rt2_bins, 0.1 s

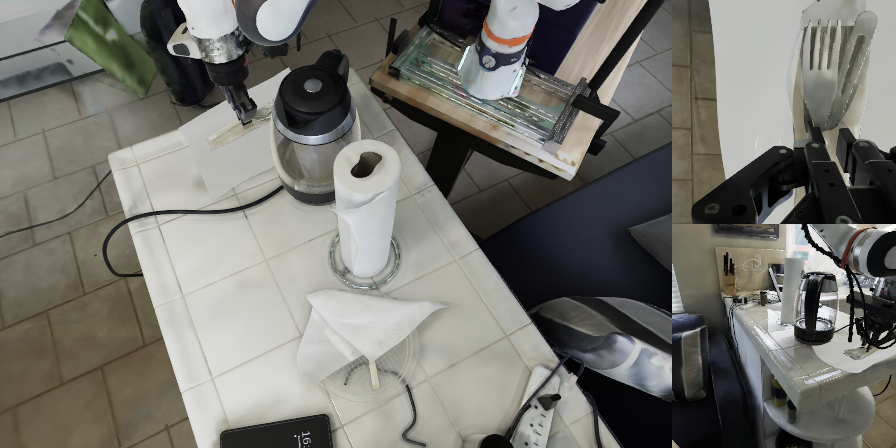R 584 -324 24, 5 13 -99, 36 92 14, 15. Camera 966 168 725, -37 -26 -89, -57 82 1

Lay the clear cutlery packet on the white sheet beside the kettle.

0 128 128 128 128 128 128 255
